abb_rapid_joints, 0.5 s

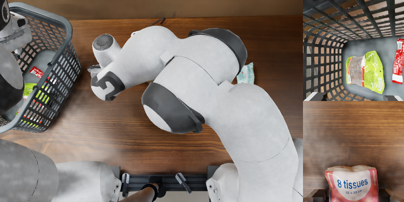R joints 47 46 -1 -107 1 152 86, 434 193 19, 0 0 -100, 6 -100 0, 51. L joints 6 6 21 -127 22 113 -4, 392 519 262, -43 20 -88, 79 -38 -47, 59. Camera 26 26 902, 32 2 -95, 0 -100 -2
T_ROB_R: MoveAbsJ [46.7,45.8,-1.2,-106.9,1.4,152.3,86.4], vmax, fine, tool0;
T_ROB_R: g_MoveTo 50.6;
T_ROB_L: MoveAbsJ [6.1,6.2,20.9,-127.2,21.8,113.4,-4.4], vmax, fine, tool0;
T_ROB_L: g_MoveTo 59.4;

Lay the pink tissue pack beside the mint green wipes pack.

T_ROB_R: MoveAbsJ [46.8,45.8,-1.3,-106.9,1.4,152.3,86.4], vmax, fine, tool0;
T_ROB_R: g_MoveTo 43.3;
T_ROB_L: MoveAbsJ [6.1,6.2,20.9,-127.2,21.7,113.4,-4.4], vmax, fine, tool0;
T_ROB_L: g_MoveTo 59.3;
